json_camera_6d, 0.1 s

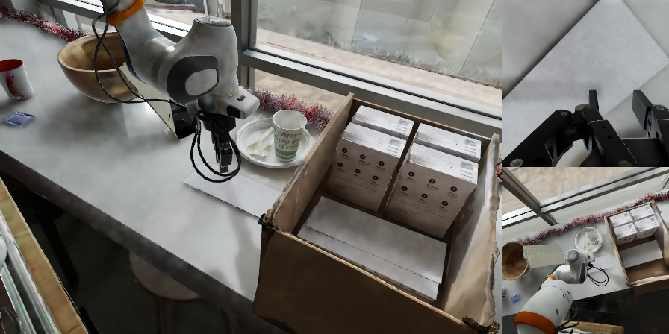R -72 -9 843, -1 76 66, -28 -63 72, 40. Camera 603, 2 -74 -68
{"arm": {"position": [-0.072, -0.009, 0.843], "rotation": [-0.959, 0.174, -0.222, -0.282, -0.632, 0.722], "gripper": 0.040}}

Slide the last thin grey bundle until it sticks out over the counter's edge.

{"arm": {"position": [-0.058, -0.010, 0.827], "rotation": [-0.999, -0.007, -0.035, -0.023, -0.636, 0.771], "gripper": 0.040}}
